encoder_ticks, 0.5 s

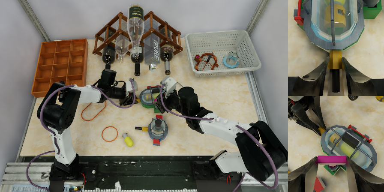R joints 35 76 29 26 -12 -5, 298 -67 118, 63 69 -35, 73 -68 -2, 46. L joints -22 112 56 8 50 42, 345 41 21, 10 -87 -48, -99 -11 -1, 20. Camera -153 -37 957, 48 4 -87, 0 -100 -4
2442,2908,2377,2344,1906,1995,46,1794,3321,2680,2134,2614,2526,20

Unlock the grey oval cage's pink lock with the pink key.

2312,3009,2514,2152,1499,1726,0,1790,3326,2678,2127,2602,2531,0
